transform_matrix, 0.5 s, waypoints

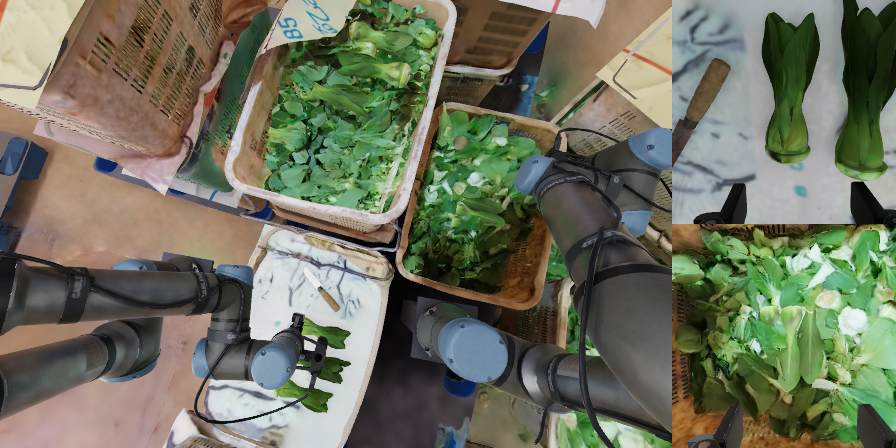R 410 -577 700, 1 15 -99, 99 -13 -1, 76. L -86 13 662, -3 6 -100, -100 8 3, 70. Camera 102 -144 1543, 16 11 -98, 17 -98 -9
right matrix: 0.134 0.991 0.015 0.410 0.979 -0.134 0.151 -0.577 0.152 -0.006 -0.988 0.700; gripper: 0.076
left matrix: -0.078 -0.997 -0.026 -0.086 -0.995 0.077 0.056 0.013 -0.054 0.030 -0.998 0.662; gripper: 0.070

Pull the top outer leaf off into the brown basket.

done
